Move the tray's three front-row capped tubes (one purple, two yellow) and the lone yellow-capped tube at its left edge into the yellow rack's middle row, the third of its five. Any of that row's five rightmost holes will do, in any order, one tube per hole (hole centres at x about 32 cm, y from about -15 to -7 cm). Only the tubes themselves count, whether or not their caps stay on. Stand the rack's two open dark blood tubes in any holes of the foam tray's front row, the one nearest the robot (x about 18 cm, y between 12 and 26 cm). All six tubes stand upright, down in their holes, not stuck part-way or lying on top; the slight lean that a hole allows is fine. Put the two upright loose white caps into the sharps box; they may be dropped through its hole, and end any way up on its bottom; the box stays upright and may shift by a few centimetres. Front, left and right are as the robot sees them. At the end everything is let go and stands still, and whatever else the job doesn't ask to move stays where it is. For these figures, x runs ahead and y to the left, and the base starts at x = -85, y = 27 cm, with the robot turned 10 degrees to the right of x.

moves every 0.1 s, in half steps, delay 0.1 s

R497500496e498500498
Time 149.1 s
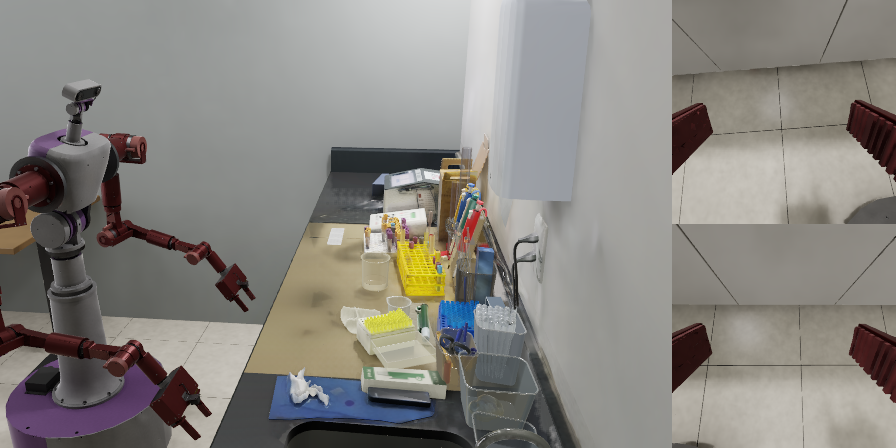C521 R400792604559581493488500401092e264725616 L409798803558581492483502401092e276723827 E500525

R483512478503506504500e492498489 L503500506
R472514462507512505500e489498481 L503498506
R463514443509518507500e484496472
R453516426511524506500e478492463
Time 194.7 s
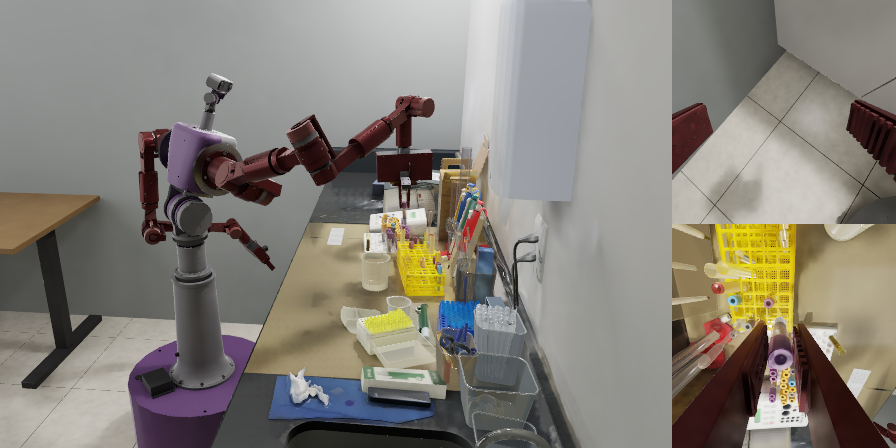C521 R551647670505600501400505499015e486599609 L418798905548581533554502416092e304723834 E458533

R547526353499502508500e491544477
R528532362499502510500e492540481
R512534382501502512500e492536483
R501528409501502510500e492526487
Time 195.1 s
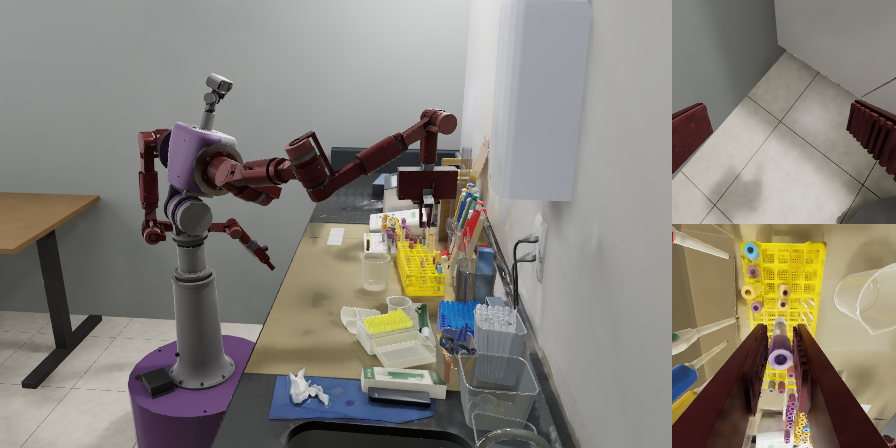C521 R560652640499600501400499499015e484608605 L418798905548581533554502416092e304723834 E458533

R498518446e495516493
R500508480e498506496
hold
hold
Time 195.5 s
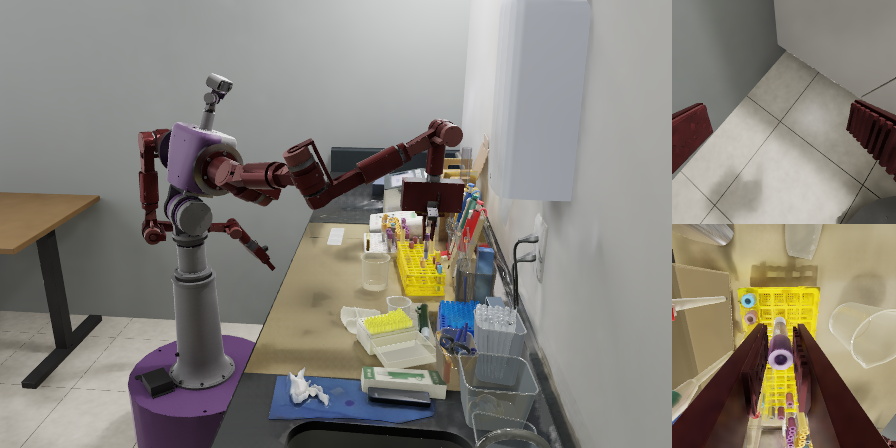C521 R560656630496600501400496500015e483612603 L419798905548581533554502416092e304723834 E458533

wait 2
R500514502e498508496
R500540504500500496500e491526489
R500546502e488530485
R498526500e493516493
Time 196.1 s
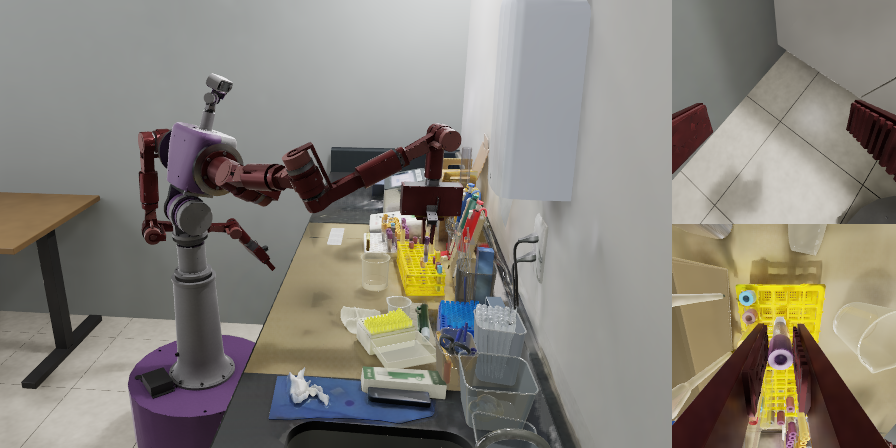C521 R560660630497600501400497499015e482614602 L419798905548581533554502416092e304723834 E458533

R498508500
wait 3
R500504498
R502508496
R500514498
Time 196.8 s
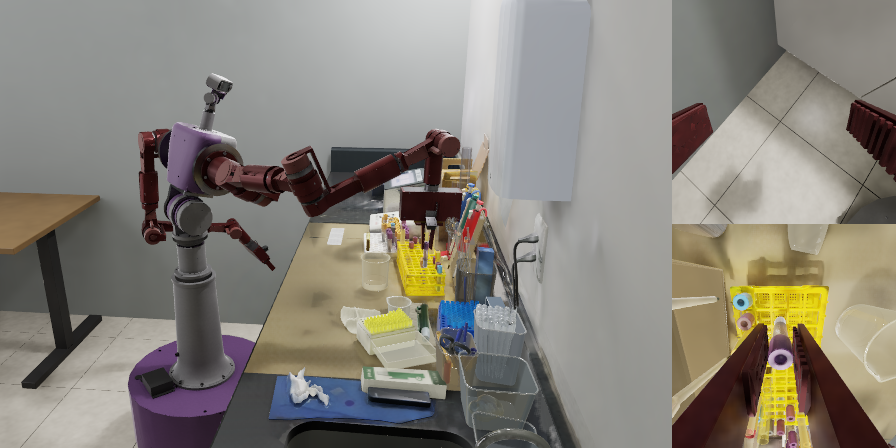C521 R560663630497600501400497500015e481616601 L419798905548581533554502416092e304723834 E458533

R500518500
R500524500
R500528500
R500524500
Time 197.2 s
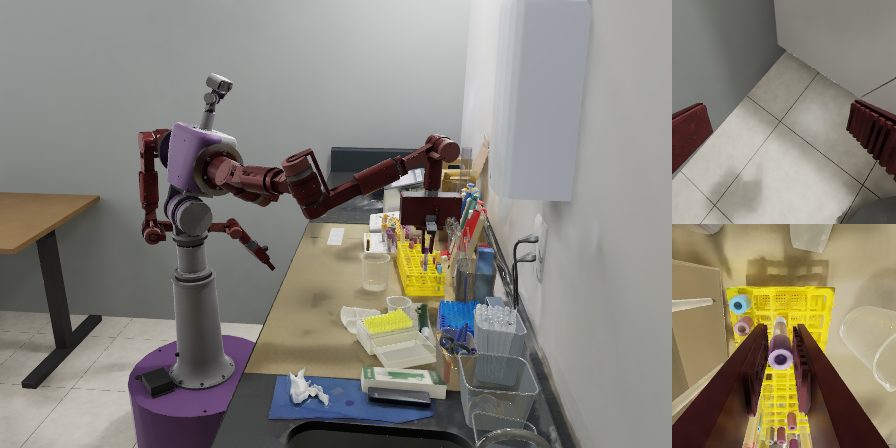C521 R560667630498600501400498499015e481617600 L419798905548581533554502416092e304723834 E458533

R500524500
R500528500
R498530498
R498528498
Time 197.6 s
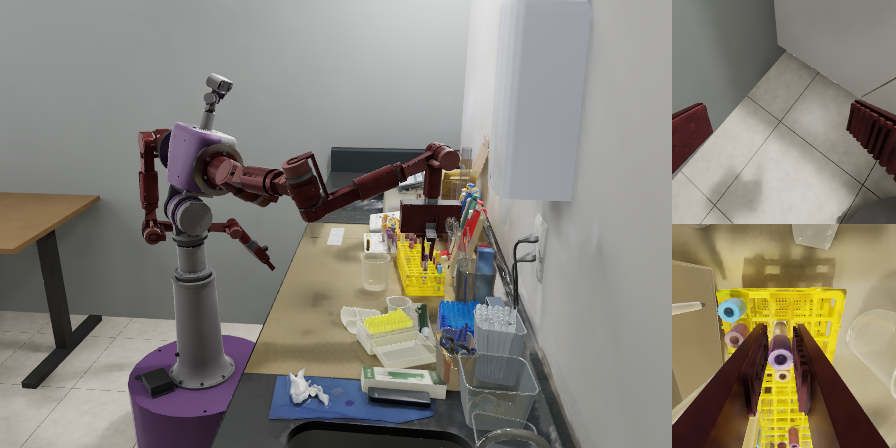C521 R560672630498600501400498499015e480619599 L419798905548581533554502416092e304723834 E458533

R500528500
R500530500
R498520500
R498510500
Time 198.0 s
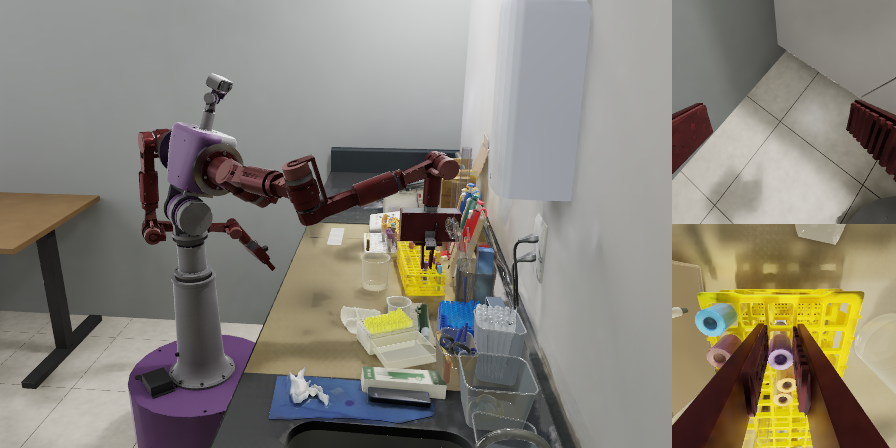C521 R560678629498600501400498500015e479621599 L419798905548581533554502416092e304723834 E458533

R500508500
R500506500500500500514
R500502500500500500507
hold
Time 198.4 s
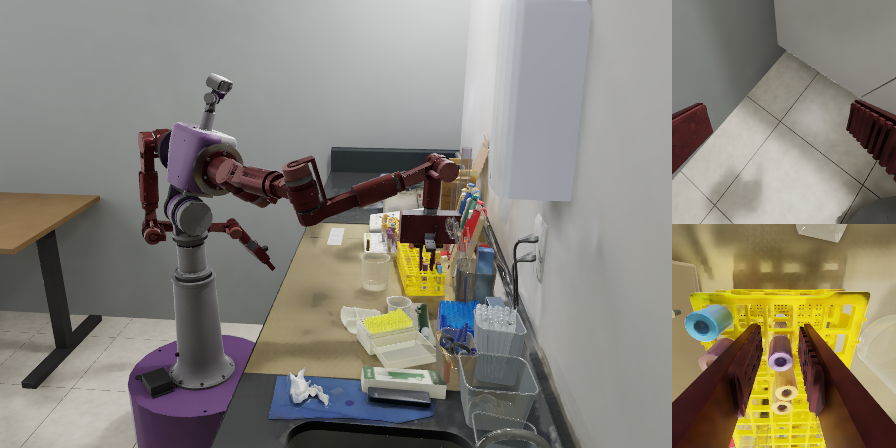C521 R560679630498600501400498499024e479621598 L419798905548581533554502416092e304723834 E458533

hold
hold
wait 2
R500474500
R500448500
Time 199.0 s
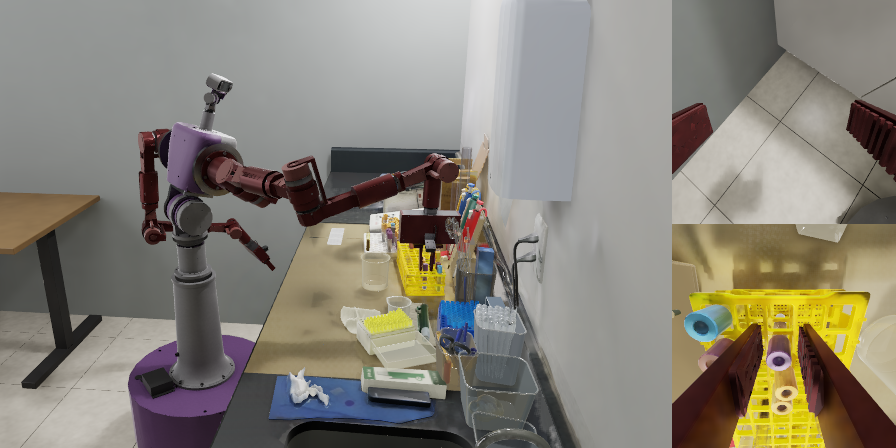C521 R560678630497600501400497499022e479621598 L419798905548581533554502416092e304723834 E458533

R497448508500500500506
R493460513500500500506
R483466526
R473464540
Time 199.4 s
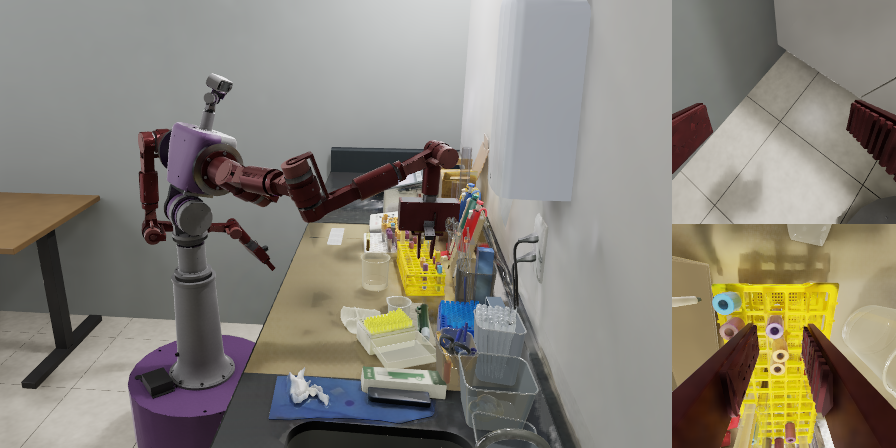C521 R559669632497600501400497500028e480619599 L419798905548581533554502416092e304723834 E458533

R481478526
R495494507
hold
hold
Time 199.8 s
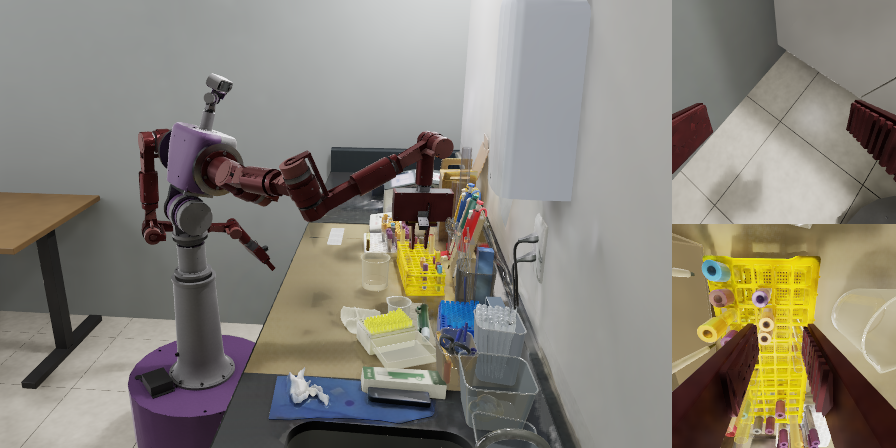C521 R556665636498600501400498499028e480618600 L419798905548581533554502416092e304723834 E458533

hold
R513508521500500496500e507492505
R539526572499500488500e520474518
R552546615498500484500e534464530
R536544600499498488500e531472526
R512522547e514490512
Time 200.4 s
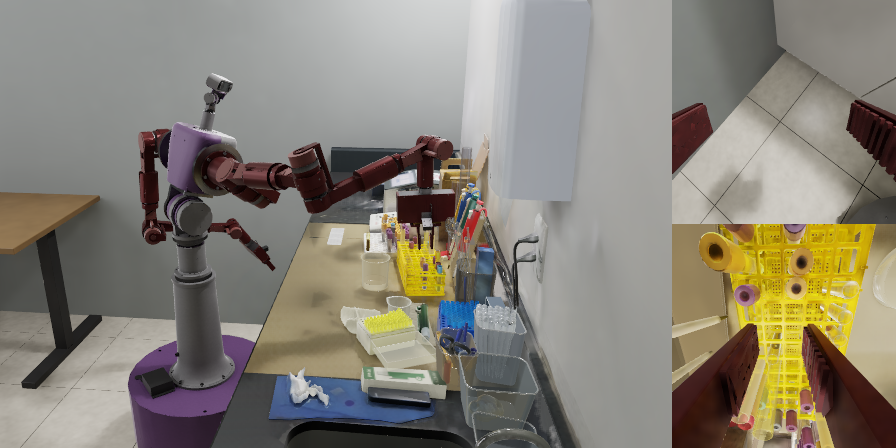C521 R563671651506600500400506500028e484614603 L419798905548581533554502416092e304723834 E458533

R501506510
hold
hold
hold
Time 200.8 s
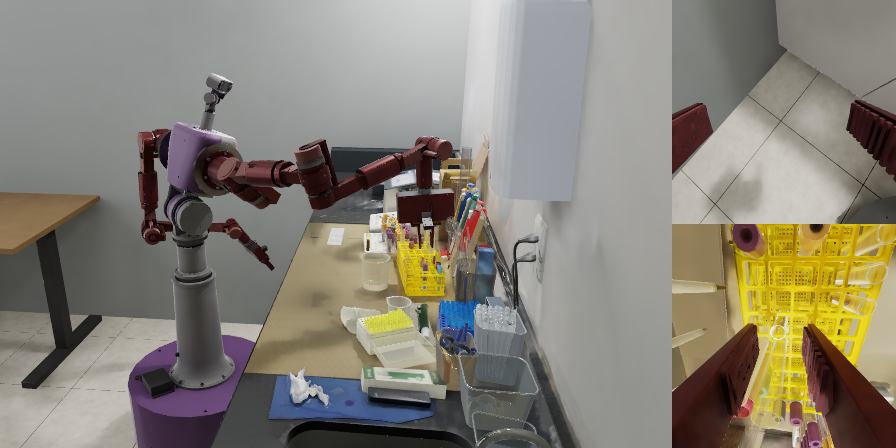C521 R564673657507600500400507499028e486613605 L418798905548581533554502416092e303723834 E458533

hold
R502510496
R501518492
R499524494
R502528498
R502520498
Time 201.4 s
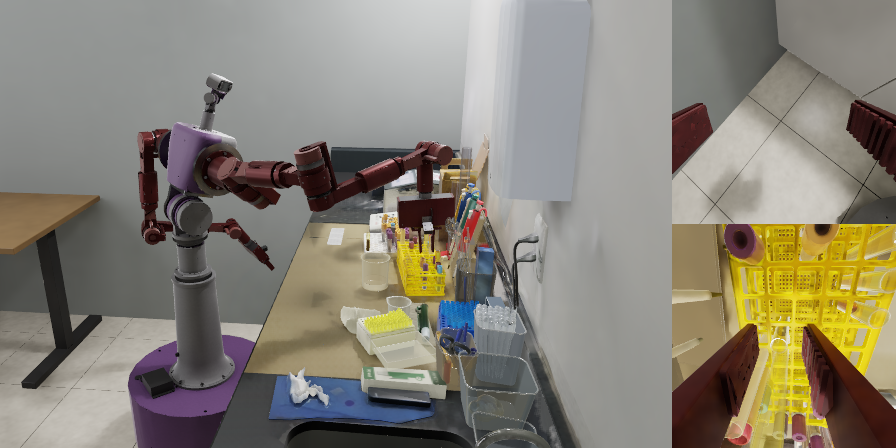C521 R565676655507600500400507500028e486614604 L418798905548581533554502416092e304723834 E458533

R500510500
R500504500
R500502500500500500479
R500502500500500500479
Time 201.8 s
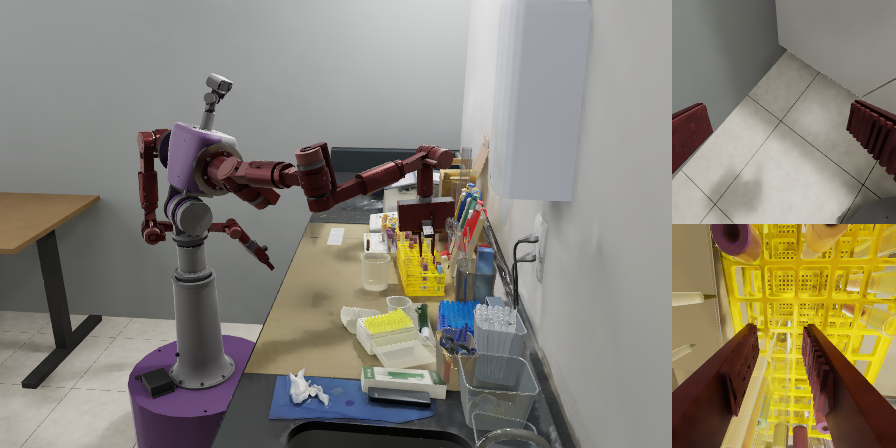C521 R565678655507600500400507500013e486614604 L418798905548581533554502416092e304723834 E458533

R500500500500500500494
hold
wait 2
R498474500
R496444500
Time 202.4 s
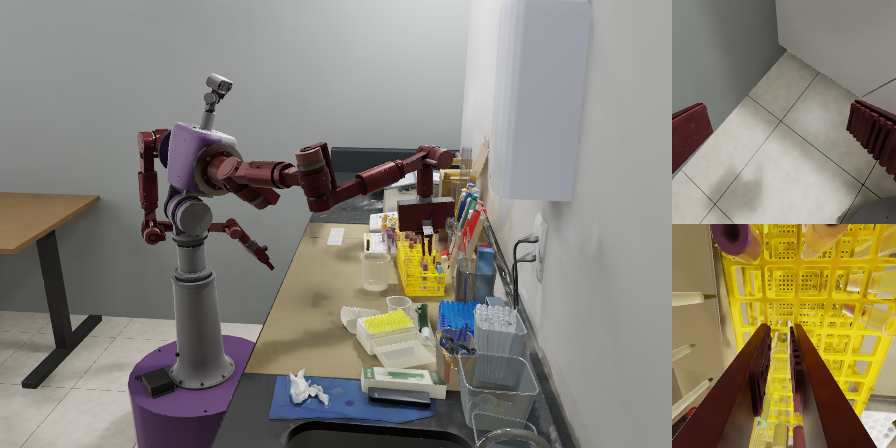C521 R565678655507600500400507500011e486614604 L418798905548581533554502416092e304723834 E458533

R494420501
R494410501
R481404496
R467404490
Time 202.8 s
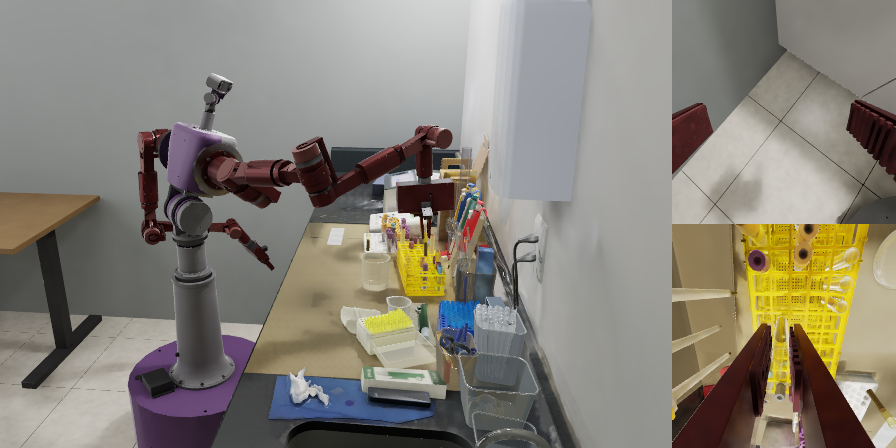C521 R563662655507600500400507500011e486611605 L418798905548581533554502416092e304723834 E458533

R448424484
R433444482
R429454478
R431452478
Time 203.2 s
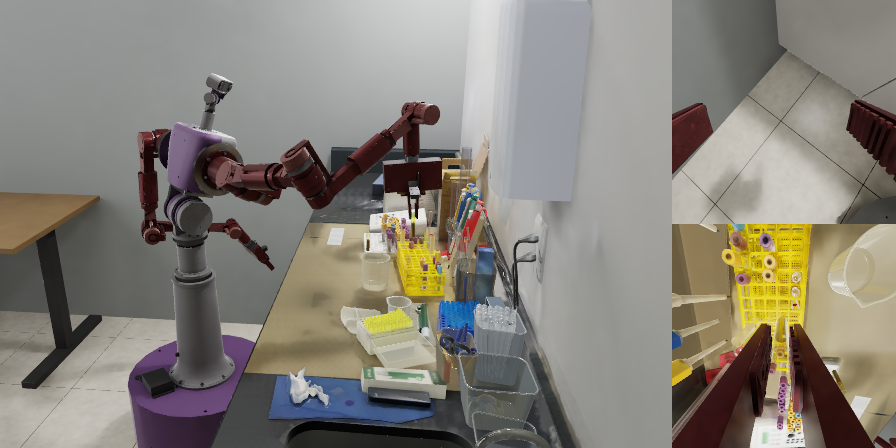C521 R551647652507600500400507499011e483612603 L418798905548581533554502416092e304723834 E458533

R460472488
R490492497
hold
hold
